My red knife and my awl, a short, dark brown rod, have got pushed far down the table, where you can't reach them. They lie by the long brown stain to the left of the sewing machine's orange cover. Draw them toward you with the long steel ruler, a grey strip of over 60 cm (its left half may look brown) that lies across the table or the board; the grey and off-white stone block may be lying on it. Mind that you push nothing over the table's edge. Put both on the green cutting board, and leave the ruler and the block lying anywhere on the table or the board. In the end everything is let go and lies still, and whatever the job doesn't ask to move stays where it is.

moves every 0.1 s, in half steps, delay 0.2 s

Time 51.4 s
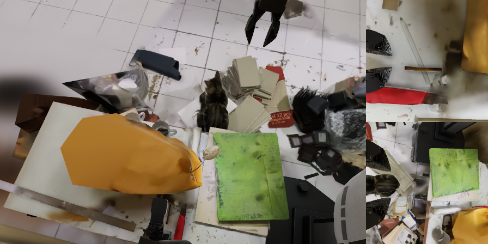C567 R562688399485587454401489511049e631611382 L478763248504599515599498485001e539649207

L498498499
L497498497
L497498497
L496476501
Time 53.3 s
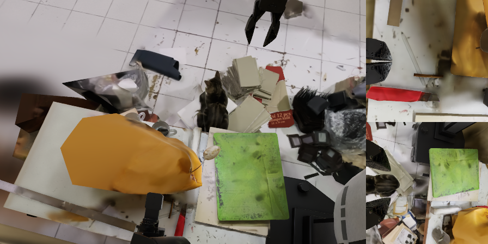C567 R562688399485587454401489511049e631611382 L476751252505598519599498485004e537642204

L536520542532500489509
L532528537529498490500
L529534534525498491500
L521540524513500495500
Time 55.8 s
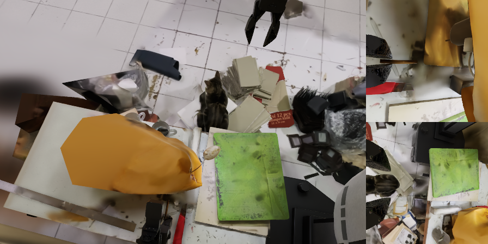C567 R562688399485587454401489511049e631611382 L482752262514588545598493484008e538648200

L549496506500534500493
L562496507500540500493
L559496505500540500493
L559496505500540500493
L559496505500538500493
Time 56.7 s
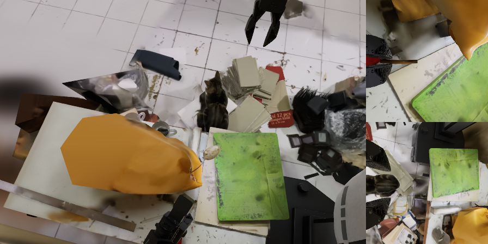C567 R562688399485587454401489511049e631611382 L505750264536588531575493435008e537645199

L569496511500538500493
L572496514500536500493
L555496512500526500493
L554496515500518500493
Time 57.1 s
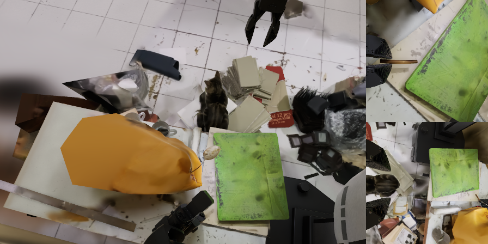C567 R562688399485587454401489511049e631611382 L518750266542588520555493417008e537643200

L563498519500514500493e497490490
L573498520500516500493e498492492
L553494519501510498493
L551496520
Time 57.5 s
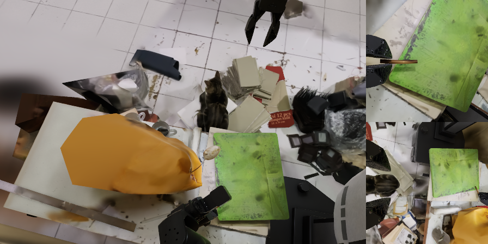C567 R562688399485587454401489511049e631611382 L531750269544588515544493411008e536640201

L556498525
L573498526
L552498517
L552498517e501506496
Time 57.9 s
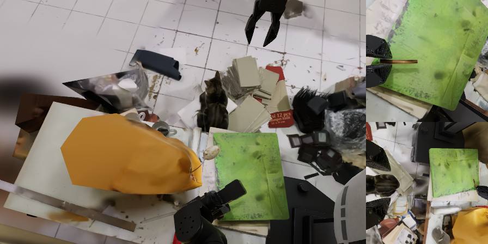C567 R562688399485587454401489511049e631611382 L542749274545588515544493411008e536638200

L559500522e501508496
L576498530
L555498521
L546504517
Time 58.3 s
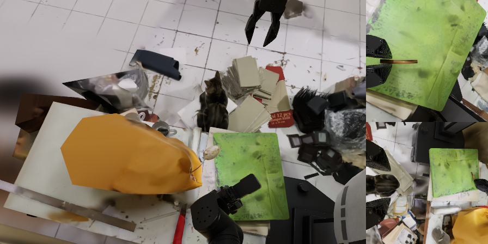C567 R562688399485587454401489511049e631611382 L552749277544589515544493411008e536638201

L539510517
L541510514e505524503
L534508512e505526497
L526504512
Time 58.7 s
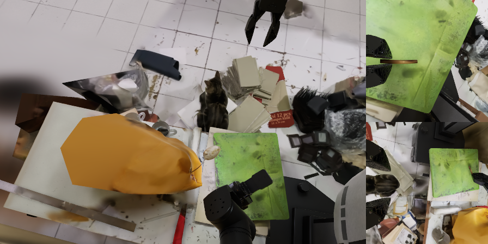C567 R562688399485587454401489511049e631611382 L560751280544589514543493410008e536640203

L517508508
L512512505
L509514502e507524494
L506514500e506526492
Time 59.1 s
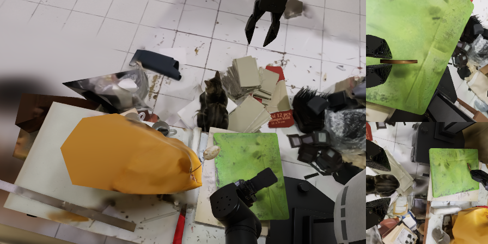C567 R562688399485587454401489511049e631611382 L563752281545588515544493410008e537643202

L509512504
L507510504
L505508503
L503504503500500500518
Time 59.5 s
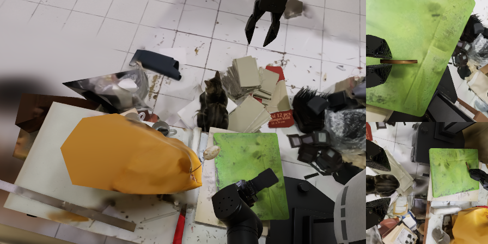C567 R562688399485587454401489511049e631611382 L564755281545588514544492410008e538647202

L501502502500500500518e502512493
L502502501500500500515e502512493
L504500501500498500506
hold
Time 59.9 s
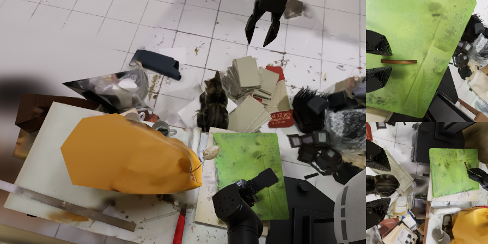C567 R562688399485587454401489511049e631611382 L564756282544588514544493410024e538648202

hold
hold
hold
hold
hold
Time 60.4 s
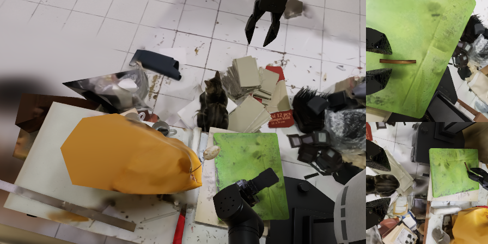C567 R562688399485587454401489511049e631611382 L564756282544589514544493410024e538648201

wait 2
L475472492498498499500
L452444482496494499500
L428450479490486503500
L429472473484480502500
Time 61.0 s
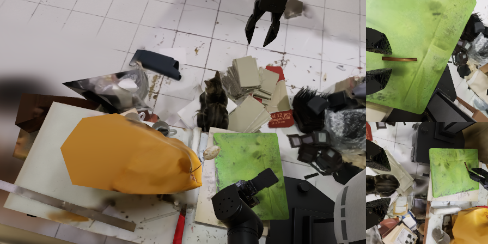C567 R562688399485587454401489511049e631611382 L560750279545588513546490412024e537646200

L438484475484480502500
L433484474485482504500
L433484474484480502500
L433484474486480502500
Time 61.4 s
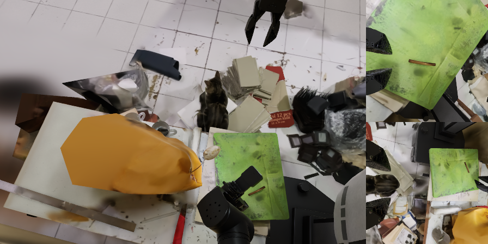C567 R562688399485587454401489511049e631611382 L546746273543590508558479422024e536640198

L435484474486482502500
L433484472484480502500
L433486474485480504500
L435492474486480504525
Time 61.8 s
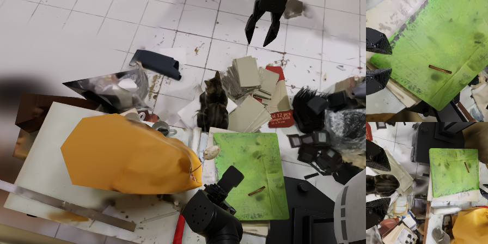C567 R562688399485587454401489511049e631611382 L533743266541591503569471434024e535637198

L435496472487480505525
L433500466487480505518
L460500482493488504507
L460506480495486505500
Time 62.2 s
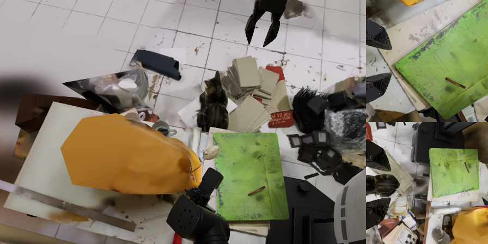C567 R562688399485587454401489511049e631611382 L522742261539592501577468445047e535636199

L449512472496482507500
L436516461494480508500
L460512473495486505500
L460512475496486507500
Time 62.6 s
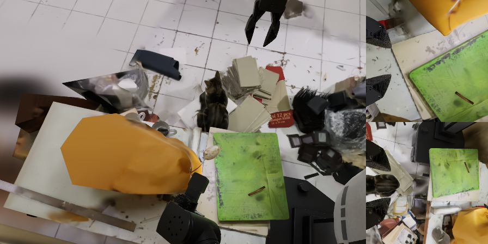C567 R562688399485587454401489511049e631611382 L512744256534594502584470456048e535637199

L451516470496484507500
L443518463496480507500
L460514473498486507500
L468512481497490505500
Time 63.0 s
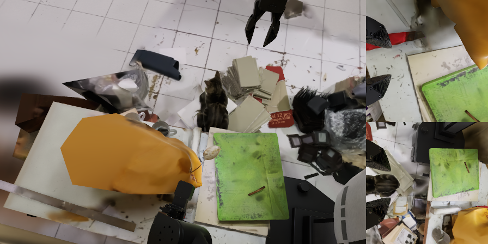C567 R562688399485587454401489511049e631611382 L502747249529596503591474467048e536639199

L470510481497490505500
L471510485497490505500
L478508487499492504500
L481506491499494504500
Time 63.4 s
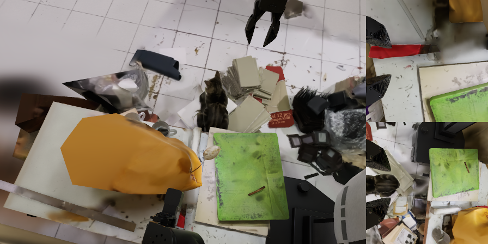C567 R562688399485587454401489511049e631611382 L496749246526597503593476474048e536641199

L485504491
L486504493499496502500
L489504497
L491504496499496502500
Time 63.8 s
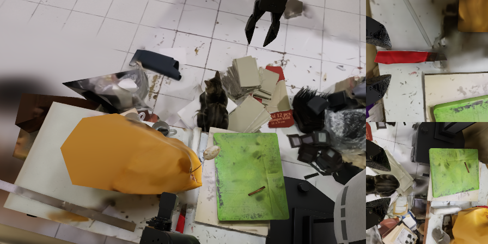C567 R562688399485587454401489511049e631611382 L493750244524597503595478477048e536642200

L491502496
L491502496e504514499
L494502500e504512499
L501502504
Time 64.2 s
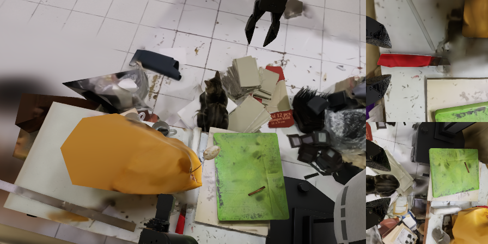C567 R562688399485587454401489511049e631611382 L491750242522598502595479479048e536642200

hold
hold
L505526503503498510500
L514554505505498517500
L523558502502500508500
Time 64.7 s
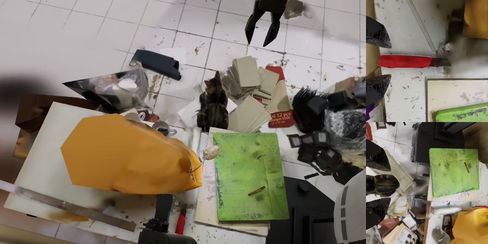C567 R562688399485587454401489511049e631611382 L490752243518598503596483480048e537645199

L519548501
L505524503500500500460
L503508503500500500460
L499500504500500500460
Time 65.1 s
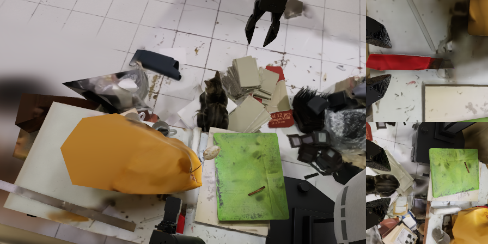C567 R562688399485587454401489511049e631611382 L493762242515599504597486480036e538648197

L499500504500500500469
L501500504500502500469
L501500502500502500469
L499478502
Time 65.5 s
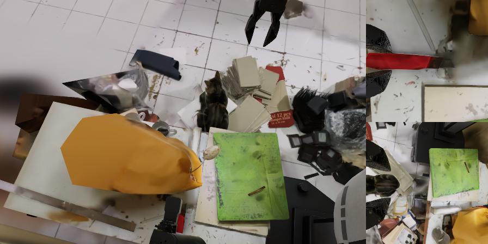C567 R562688399485587454401489511049e631611382 L493761243515599504597486480032e538648198

L496458501
L480442501
L469440500
L478464502
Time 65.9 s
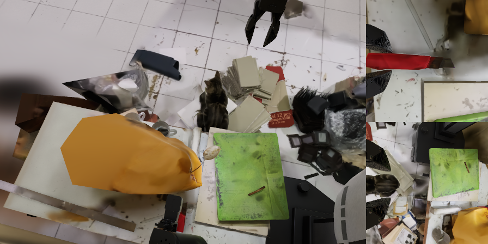C567 R562688399485587454401489511049e631611382 L493755243516599504597485479032e537645197

L489488499
hold
hold
hold
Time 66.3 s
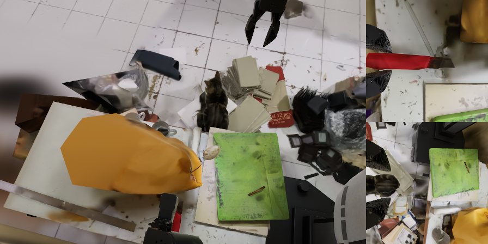C567 R562688399485587454401489511049e631611382 L490750244515599504597486479032e536641196

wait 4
L522496519500508500490
L545492538500516500490
L558490549502520499490
L540492533502512499490
L539492531500512500490
L547490537501516502490
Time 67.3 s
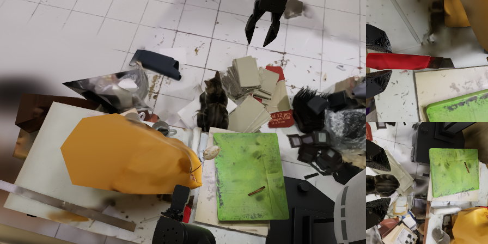C567 R562688399485587454401489511049e631611382 L500749251516599503594486469032e536640196

L558490549500520500490
L542494534500514500490
L544494532500510500490
L552494532498508501490
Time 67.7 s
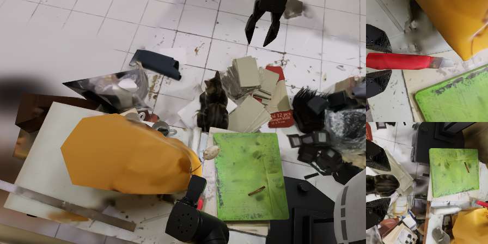C567 R562688399485587454401489511049e631611382 L509748258516599501590486459032e535638198

L566492545500512500490
L546492533502510499490
L546494527
L555496527
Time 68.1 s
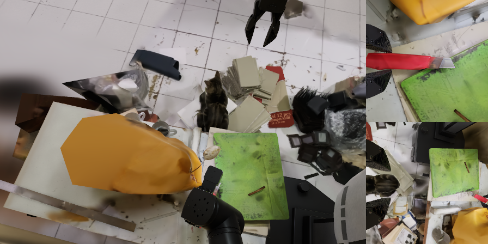C567 R562688399485587454401489511049e631611382 L519747264516599500588486454032e536638201

L572498537
L553500528
L552498526
L560498526
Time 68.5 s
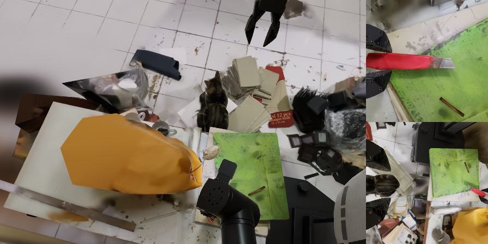C567 R562688399485587454401489511049e631611382 L530747269516599500588486454032e536639203

L573498533502500499490
L554500525
L540510520
L531518517
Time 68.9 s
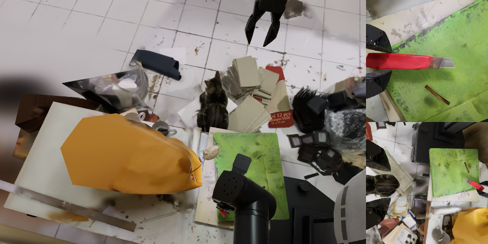C567 R562688399485587454401489511049e631611382 L541747274515599500588487455032e537643207

L531520515
L521516511
L512508507
L508508506
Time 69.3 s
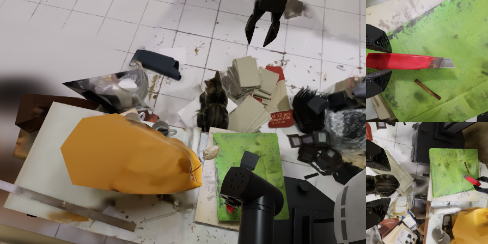C567 R562688399485587454401489511049e631611382 L546750276515599500588487454032e539646209

L506510507
L507512504
L505512505
L505514505
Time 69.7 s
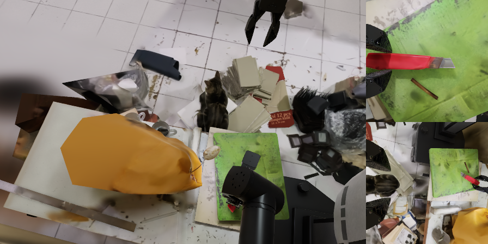C567 R562688399485587454401489511049e631611382 L547752276515599501588487455032e539648210

L505514505
L505510503
L502504501500500500515
L501502502500500500515e504512499
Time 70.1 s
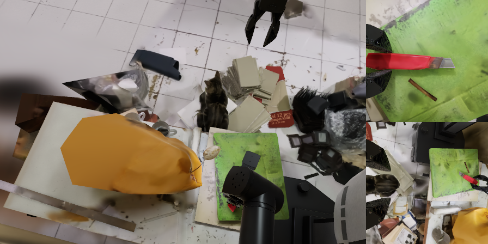C567 R562688399485587454401489511049e631611382 L547754276515599500588487455032e540650210

L501502502500500500513e504512499
L507500502499498498506
hold
hold
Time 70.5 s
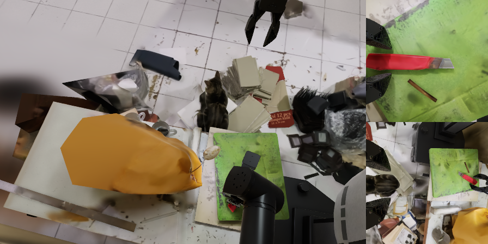C567 R562688399485587454401489511049e631611382 L548755277516599500588486455045e540651210

hold
hold
hold
hold
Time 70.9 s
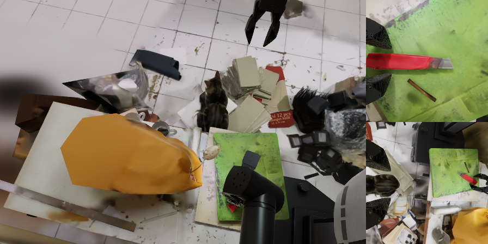C567 R562688399485587454401489511049e631611382 L548755277515599500588486455045e540650210

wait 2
L494466500
L489432499
L477410492502500501505
L475408477502500501505
L474408465
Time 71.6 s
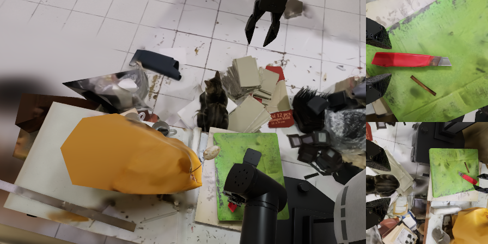C567 R562688399485587454401489511049e631611382 L547744276516599500588485455046e538644208

L474406463e481414459
L482442478e488438478
L481480492
L501502496
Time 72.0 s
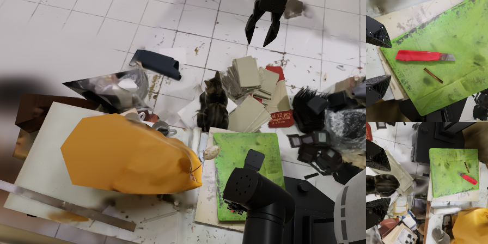C567 R562688399485587454401489511049e631611382 L542727270516599501588487455050e535633202

hold
hold
hold
hold
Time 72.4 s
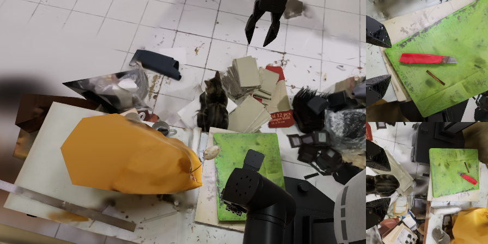C567 R562688399485587454401489511049e631611382 L542727270515599501588486455050e535631201

hold
hold
hold
hold
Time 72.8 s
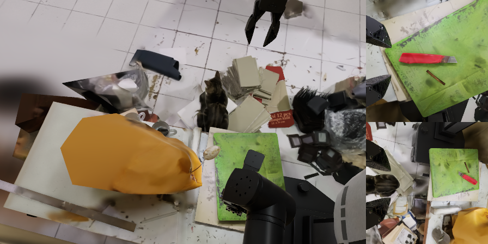C567 R562688399485587454401489511049e631611382 L542727270516599501588486455050e535631201

hold
hold
hold
hold
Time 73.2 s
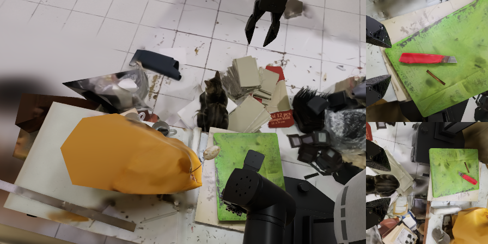C567 R562688399485587454401489511049e631611382 L542727270516599501588486455050e535631201

hold
hold
hold
hold
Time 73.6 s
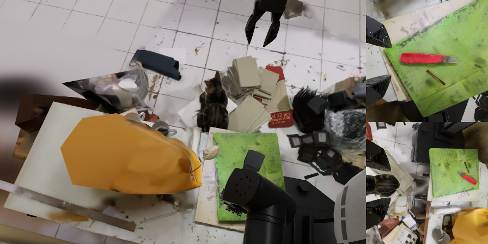C567 R562688399485587454401489511049e631611382 L542727270516599501588486455050e535631201

done
